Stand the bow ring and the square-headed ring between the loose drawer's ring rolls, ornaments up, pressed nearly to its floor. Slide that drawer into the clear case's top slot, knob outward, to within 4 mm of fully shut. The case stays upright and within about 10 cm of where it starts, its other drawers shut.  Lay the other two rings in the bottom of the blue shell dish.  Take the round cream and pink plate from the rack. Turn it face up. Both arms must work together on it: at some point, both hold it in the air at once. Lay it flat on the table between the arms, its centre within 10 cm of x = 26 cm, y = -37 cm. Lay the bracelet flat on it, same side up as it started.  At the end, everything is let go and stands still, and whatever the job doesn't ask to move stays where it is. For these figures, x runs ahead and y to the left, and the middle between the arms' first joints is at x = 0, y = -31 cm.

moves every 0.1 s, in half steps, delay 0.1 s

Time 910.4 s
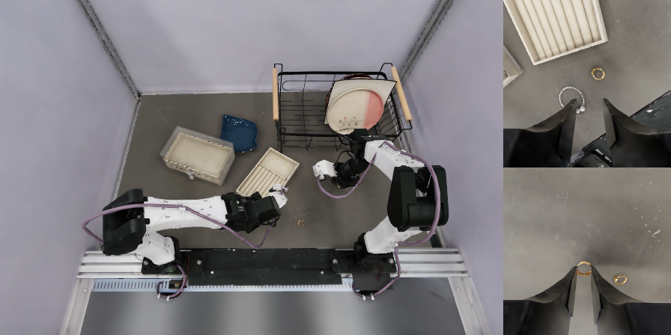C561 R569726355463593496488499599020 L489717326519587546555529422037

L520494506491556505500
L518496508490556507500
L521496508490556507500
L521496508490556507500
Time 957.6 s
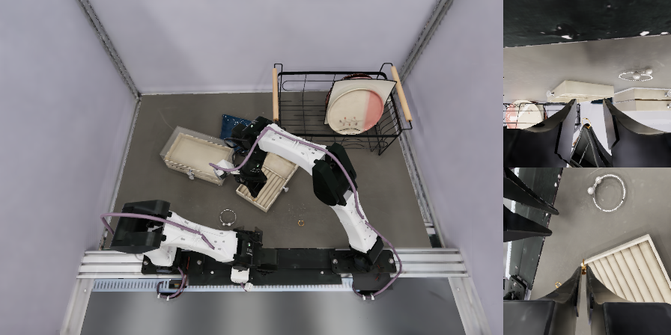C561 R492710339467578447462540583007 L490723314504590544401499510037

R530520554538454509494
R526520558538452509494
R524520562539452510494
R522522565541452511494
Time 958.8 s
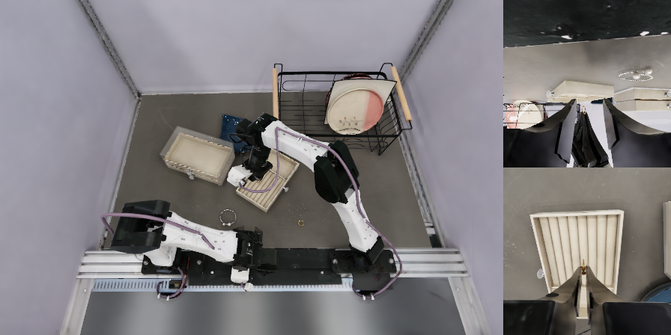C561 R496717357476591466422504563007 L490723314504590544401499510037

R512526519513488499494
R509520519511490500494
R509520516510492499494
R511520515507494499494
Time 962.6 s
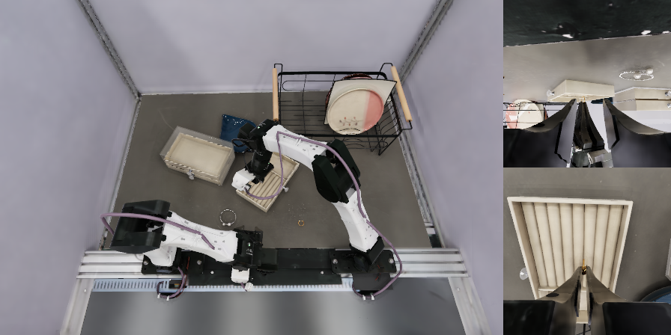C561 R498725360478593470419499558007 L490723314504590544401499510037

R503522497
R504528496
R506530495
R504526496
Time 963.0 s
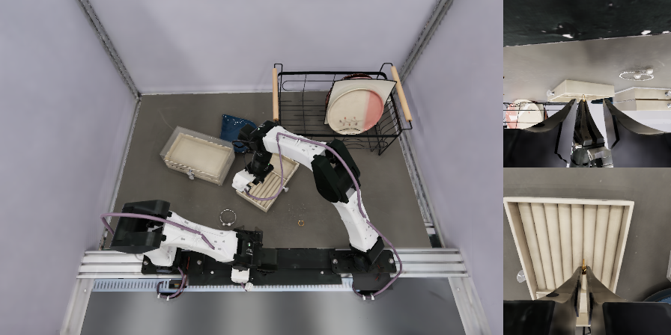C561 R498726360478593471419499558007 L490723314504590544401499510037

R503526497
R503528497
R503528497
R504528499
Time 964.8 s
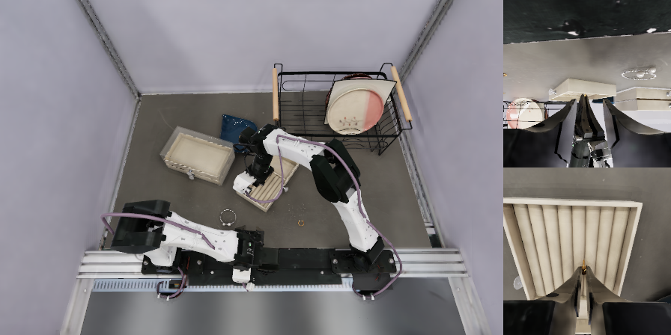C561 R498729360477593471419498558007 L492722314505590544400501510037

R500504500497500497511 L524496508476464486500
R499504499497500497509 L525498507474458486500
R499502499 L525500504469454485500
R500496500 L527502500469452485500
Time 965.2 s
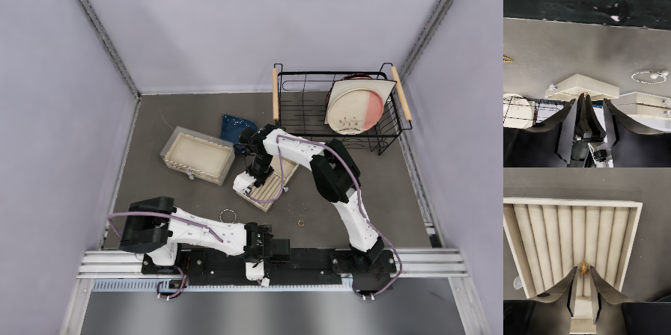C561 R498729360477593471419498558017 L498719316506592538401509495037

R499488501 L525504501468452483500
R501472499 L527504500468452483500
R505462493 L527504500467450482500
R506462492 L531504498467450482500
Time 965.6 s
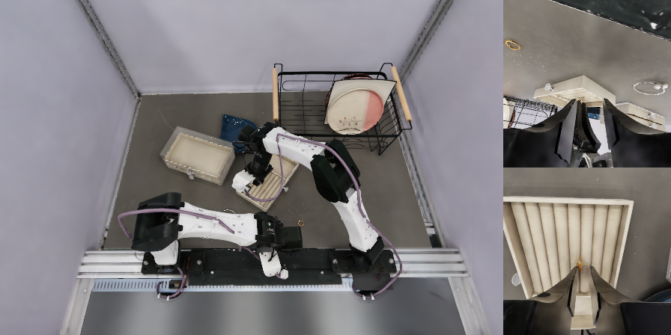C561 R497726361476593472419497558017 L505718318508596528406516470037

R507464490 L533504497467450482500
R512472489496502498500 L533504497467450482500
R514474492497506500500 L533504497467448482500
R521468494499514501500 L535504497467448482500
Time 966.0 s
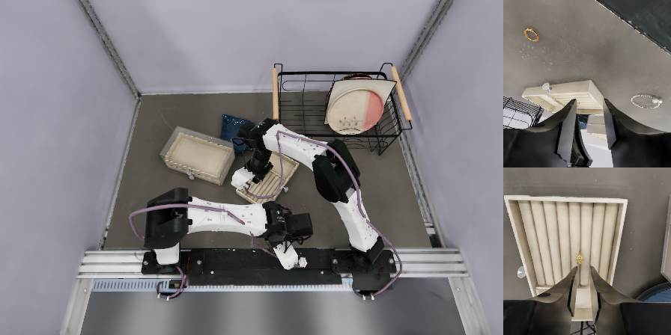C561 R497723361477593471419498558017 L510718319511597521415520451037

R531458496500522506500 L538504497467448479500
R543442496501534510504 L538506497467448479500
R545428502505544514500 L538508497467448479500
R542424507506550519505 L545508499468448478500
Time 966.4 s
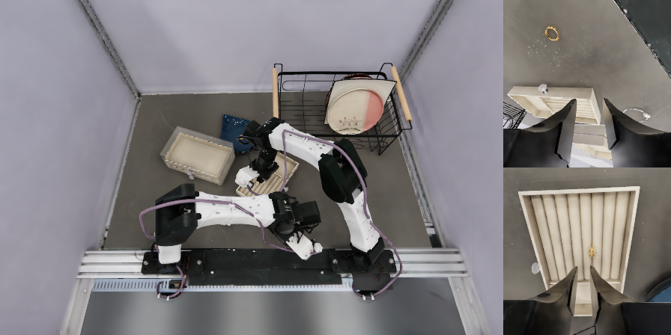C561 R504720360474593474426499568020 L516718321516598512433520429037

R539430507505552520500 L551510499467450476500
R539444507505554520500 L554510499468448475500
R541452506504554519500 L558512501470448473500
R541456506505554520500 L561512501470448473500
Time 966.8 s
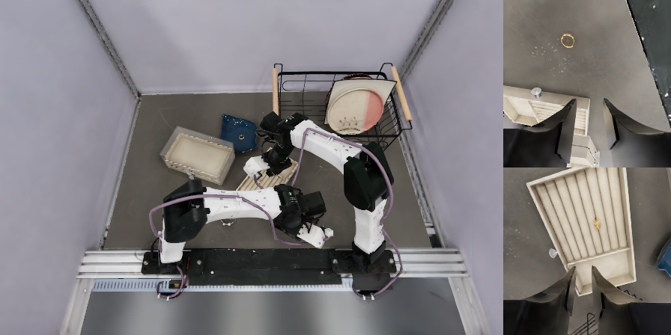C561 R511712362464592483443492582022 L520719322520598507449516415037

R538456509506554521500 L564514501469448472500
R538458511506554521500 L564516504471448472500
R536460513506554521500 L564516504471450472500
R536466513506554521500 L561514504473454473500
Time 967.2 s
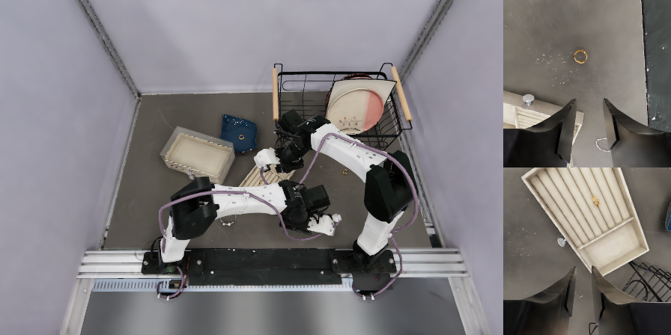C561 R521707363455589498469487594022 L526723323527596503474510404037

R538470511506554521500 L558512504476460474500
R539474513508554523505 L549506503480468478500
R540474517509554522505 L544502503484476480500
R540476520509554522500 L535496503487484482500
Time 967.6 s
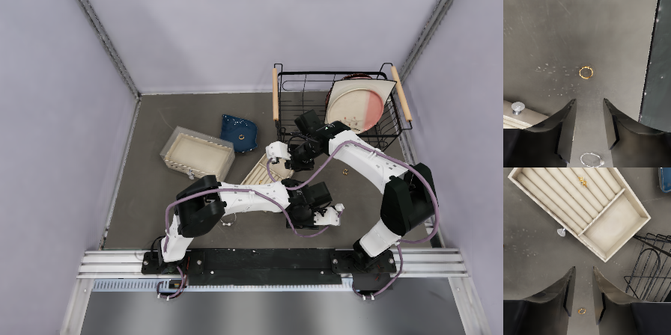C561 R528705363451586509492485598024 L530726323531595501489505401037

R542478521511554520500 L530494503489490485500
R543482523511556520500 L525492504491494487500
R546484523512556519500 L524494505493496487500
R547486524513556518500 L521494502492496488500
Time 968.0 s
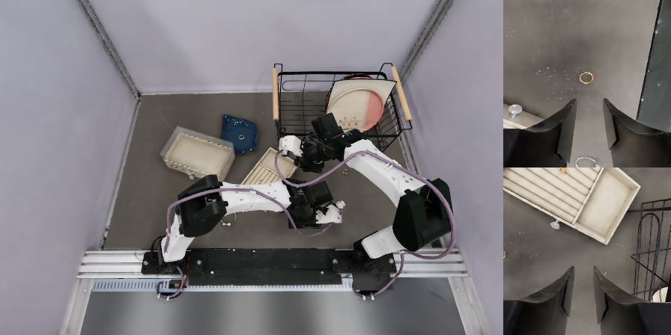C561 R536704363448582525521484596026 L532726323533594501493503400037

R549488526513556518500 L520496504492496488500
R550492527512556516500 L517496503493496490500
R551494529512558516500 L513496502496498493500
R553496530515558516500 L509498498
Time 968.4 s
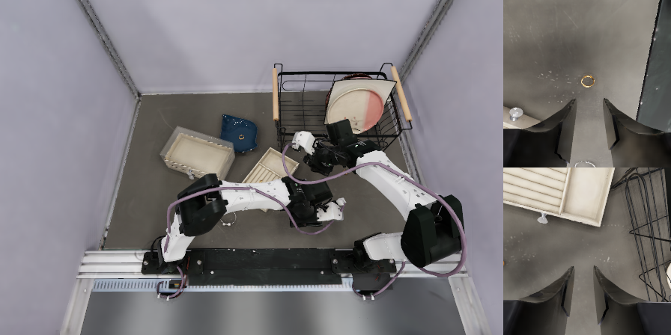C561 R543705364451579538543484589026 L533726324537593499495501400037

R551498529515558516500 L504500496
R553498530516558515505
R552498533516558515505
R555502533518558516505
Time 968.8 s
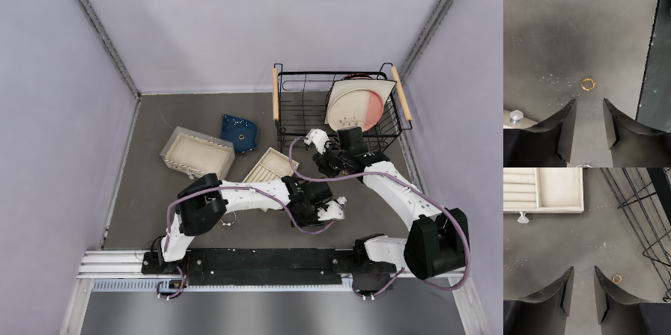C561 R551707365458575551565485575029 L534725324538592498495500400037

R557504532518558516500
R560506532518560516500
R558506533518558516500
R558508533519560515500
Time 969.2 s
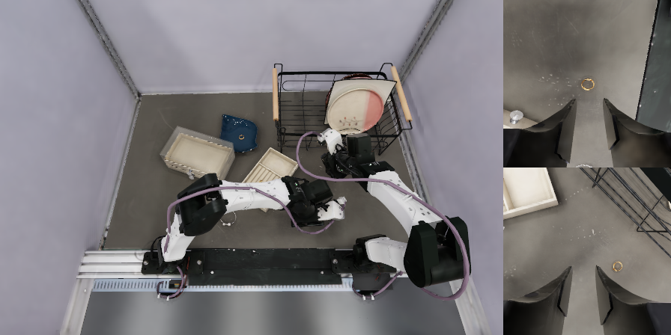C561 R560711366469573561583489555032 L534725324538592498495500400037

R558512533519560515500
R558514533522560515500
R562516535522560515500
R547504533521544511500
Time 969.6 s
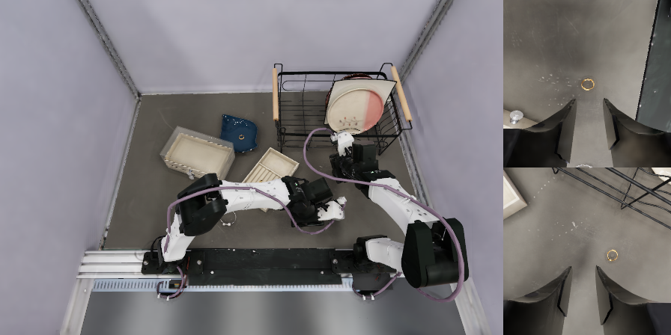C561 R568717367482570569594493532032 L534725324538592498495500400037

R541504533519540509500
R536506533518536508500
R539516527515536508500
R533512521514530506500
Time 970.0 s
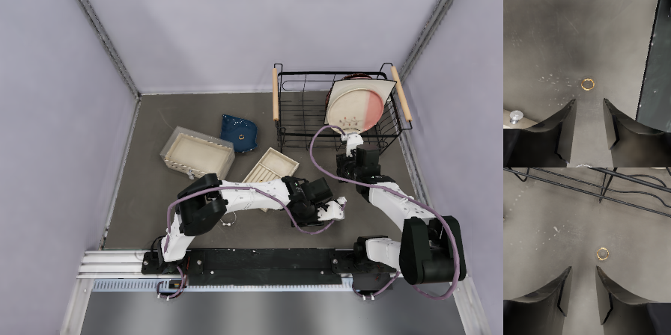C561 R573720369491567574599496515032 L534725324538592498495500400037

R529504522515526505500
R525500524515524502500
R523502522514522503500
R525506518513522502500
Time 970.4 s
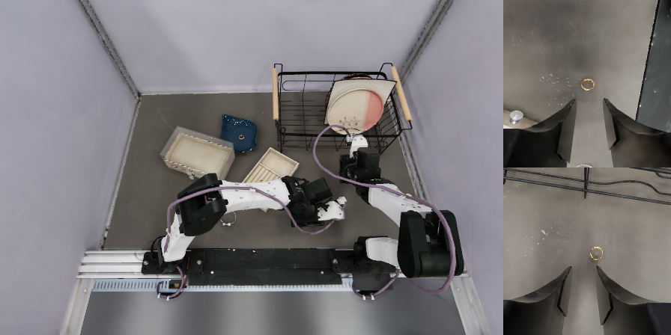C561 R576723370496566575600499506032 L534725324538592498495500400037

R523504516513520502500
R522502518513520502505
R522500518513518502505
R519498518511516500500
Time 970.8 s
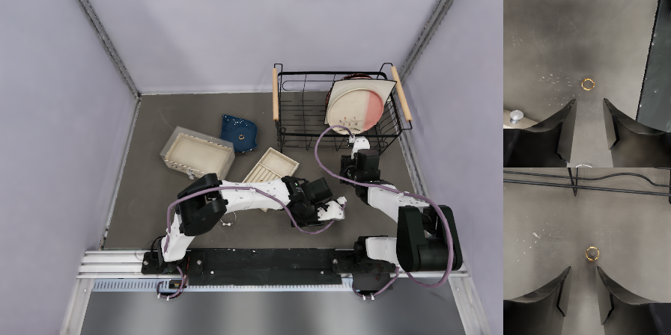C561 R578726370500565576600500500035 L534725324538592498495500400037

R516494515510514499500
R512492513510510499500
R511490512510508499500
R509490513510508499500
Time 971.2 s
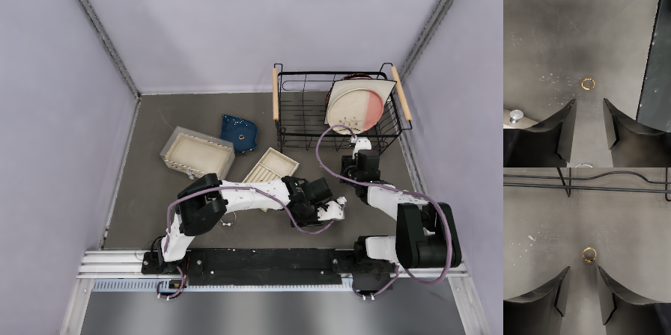C561 R579726371502565576600501497036 L534725324538593499495500400037

R511492512510508499500
R510492510509508498500
R507496507506506497500
R504498504
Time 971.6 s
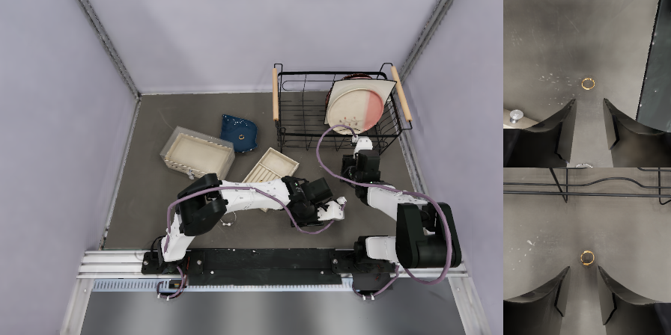C561 R580725372505562578600500494036 L534725324538593499495500400037

hold
hold
R496502498
R496502498
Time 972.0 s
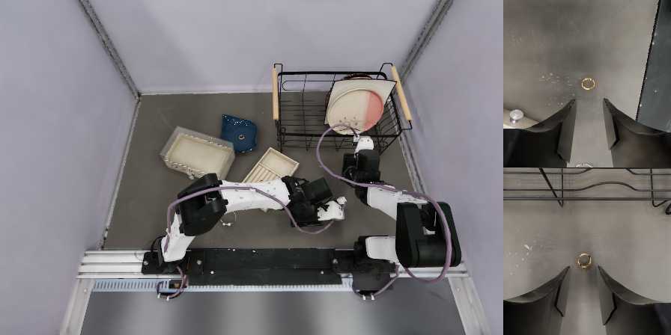C561 R581725372506561579600500492036 L534725324538593499495500400037

hold
R500506500501498501500 L500502500500504500500
R500510503504498502500 L503504500500510500500
R500520508511498500500 L504512499500522500500
R498522515516498499500 L506518497500532500500
R499512520516498499500 L506514495499530499500
R498500527518498499500 L509514492497536497500
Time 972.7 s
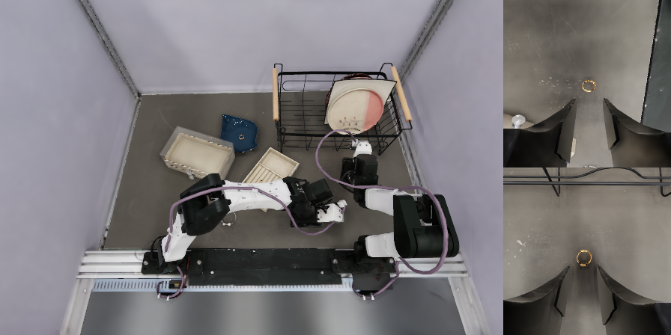C561 R581731371506561579600500492036 L534728324536593497488501401037

R499492531521498499500 L510512493497540497500
R498492524518498499500 L512510495496536496500
R498496515513498499500 L507512496496532496500
R500496511510496499500 L504512496496528496500
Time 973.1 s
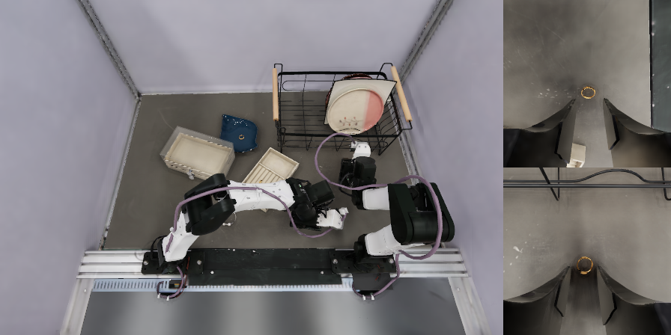C561 R581732374506556582600500492036 L535730323535593492472502404037

R500498508507498499500 L504510496496522496500
R498500507 L504512496494516497500
R498500504 L504512496494512497500
L504510496494508497500
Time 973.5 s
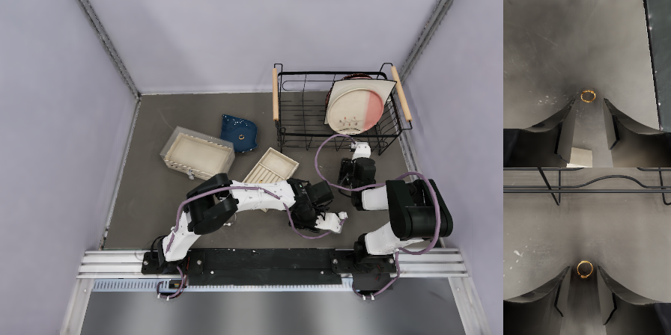C561 R581732375506553584600501492036 L535733323534593489464502407037

L506506497496506496500
L506502497496504496500
L506500497496504496500
L506500497496502496500
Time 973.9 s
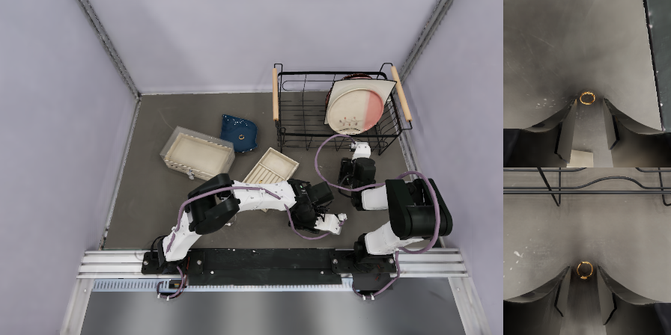C561 R581732375506553585600501492036 L535734323533594488462501407037

L506500497496502496500
L506500497496502496500
L504500499496502496500
L504500499
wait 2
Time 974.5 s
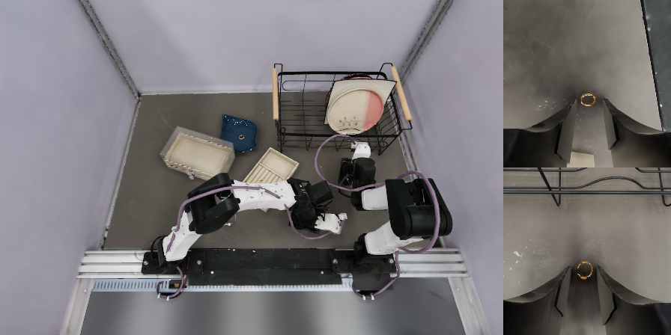C561 R581732375506553585600500492036 L536733323535593486462501408037

hold
L497504500
L497504500
L497502500
L496504498
L497504500
L497504500
L497504500
L497502500
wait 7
R500504497 L497504500
R502508496 L497506500
R502508496 L497506500
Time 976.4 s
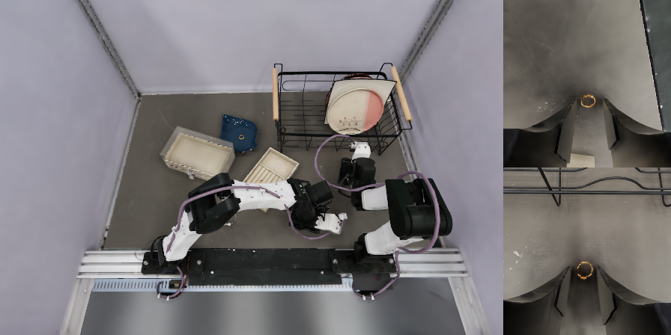C561 R581732375506553585600500492036 L536734323535593486461501408037

R499508496 L497506500
R500508494 L497506500
R500508494 L497506500
R500508494 L497504500
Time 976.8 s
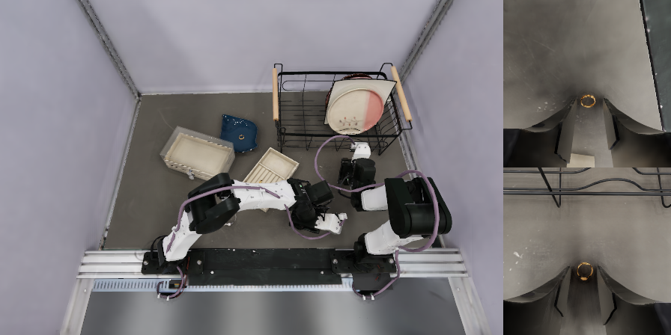C561 R581732375506552585600500492036 L536734323535593486461501408037

R500508494 L497506500
R500508494 L497506500
R500508494 L497504500
R500508494 L497506500
R500508494 L497506500
R500508494 L497506500
R500508494 L497506500
R500508494 L497506500
R500508494 L497506500
R500508494 L497504500
R500506494 L497506500
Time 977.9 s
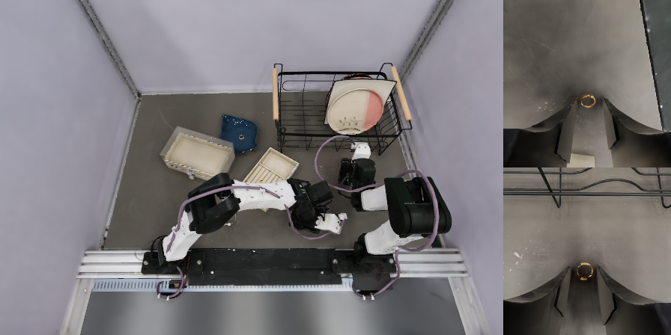C561 R581732375506551586600500492036 L536734323535593486461501408037

R500506494496500501476 L497506500500500500475
R500506494496500501476 L497506500500500500475
R500506494496500501482 L497506503501500501482
R500506494496500501494 L497504506503500500494
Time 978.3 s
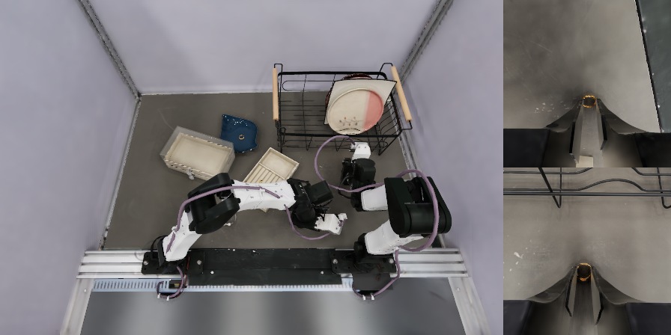C561 R581732375506551586600500493020 L536734322535592484461499408019

R500506494496500501494 L498504504503500500494
R500508494496500501494 L498504504503500500494
R500506494497500500504 L497504506503500500504
R500506494 L497504506
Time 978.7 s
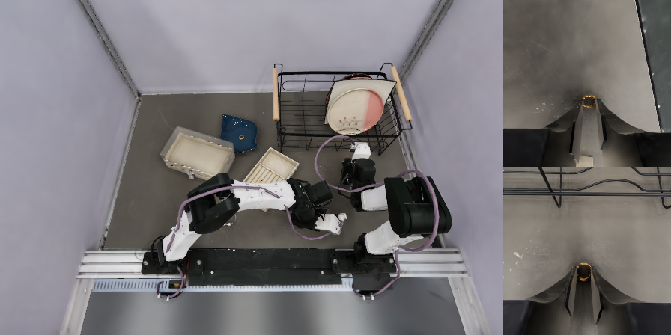C561 R581732375506551586600500493020 L536734322535592484461499408019

R500498494 L497496506
R500490494 L497486506
R500472494 L497464506
R500452494 L497442506
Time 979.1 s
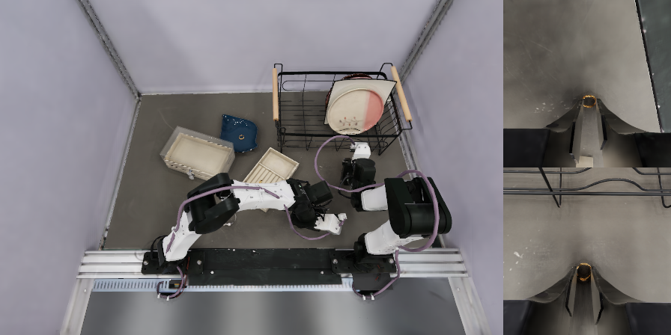C561 R581732375506552585600500493020 L536734322536592485461500408019

R500444500 L497434506
R501438513 L500424506
R500440527511500500500 L508428509504500496500
R500444533514500501500 L511434509505500493500
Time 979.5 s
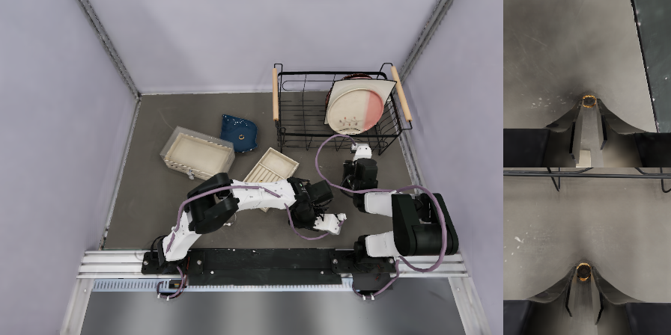C561 R581731370506559581600499493020 L534732321532593483461497408019

R500446535517500501500 L514438509506500492500
R500442541521500499500 L514442509506500492500
R501436545525500501500 L515444510505500490500
R501436545525500501500 L517442509506500489500
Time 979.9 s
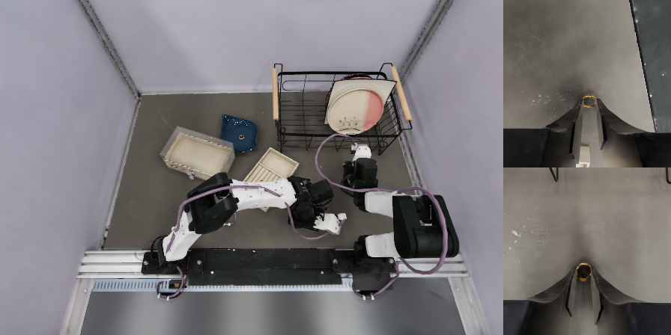C561 R581732369506562578600499493020 L534731321530594483461496408019

R500442541524500500500 L517448509506500489500
R499458531517500501500 L510462505505498493500
R501478518511500500500 L506482503
R500490508
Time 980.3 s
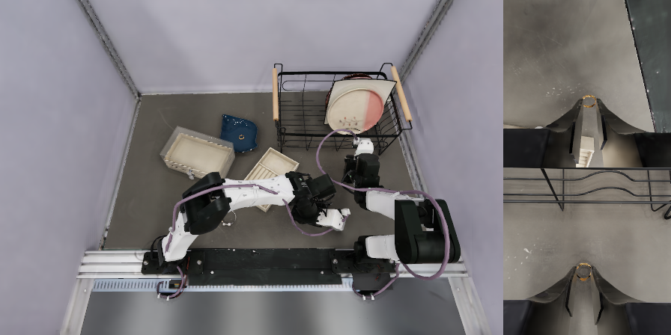C561 R581725374506555583600500493020 L536723323536592486461501408019

R498496504503500500490 L494512497
R500500500500500500504 L497514497
L497512497
L497512497
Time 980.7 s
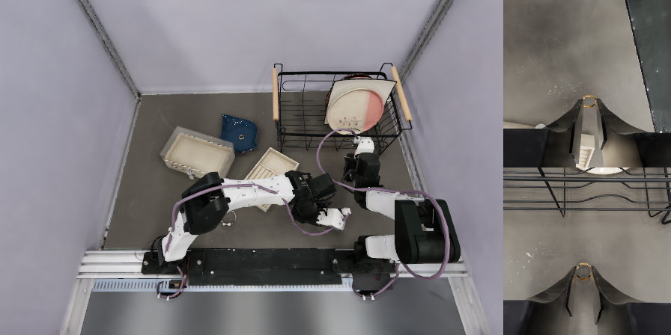C561 R581724375506553585600500493020 L536723323536592486461501408019

L497512497
L499512499
L499512499
L499512499
L499512499
L499512499
L499510499
L499506499
hold
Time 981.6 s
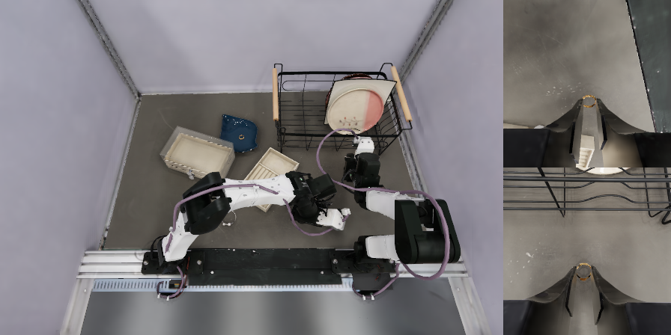C561 R581724375506553585600500493020 L536724323535593486461501408019

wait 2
R500502492499502501500 L496496504499498496500
R501504486496506501500 L493490510499496496500
R501506469490514504500 L481476526498490491500
R502508452486522505500 L476452544496482484500
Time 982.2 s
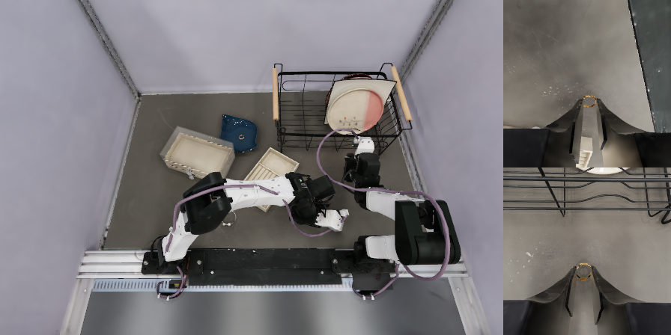C561 R581724374506553584600500492020 L535726323533593486462499408019

R504512436481530506500 L465434559495476477500
R504520425476536506500 L465414568495472472500
R507530425473536506500 L475410558497476470500
R513536420470538506490 L477418557498476472500
